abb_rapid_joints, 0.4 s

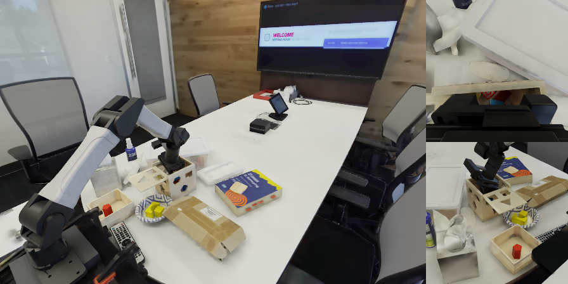R joints 13 148 105 -29 -24 -63, 498 145 71, 18 45 -87, 97 -21 9, 29. Camera -10 -493 640, 70 56 -45, 62 -79 -2
MoveAbsJ [12.6,148.5,104.6,-28.7,-24.0,-62.5], vmax, fine, tool0;
g_MoveTo 29.5;

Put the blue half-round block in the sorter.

MoveAbsJ [12.6,148.5,104.6,-28.6,-24.1,-62.5], vmax, fine, tool0;
g_MoveTo 42.7;
